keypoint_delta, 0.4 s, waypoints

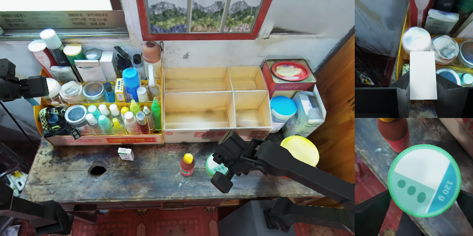R 173 723 251, -27 94 21, 62 0 79, 81. L -491 531 442, -13 79 60, 98 1 21, 15. Camera 860, 1 84 54, 100 -1 0

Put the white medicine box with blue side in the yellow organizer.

R542438624506500568556501482 L500500500494500499507500501
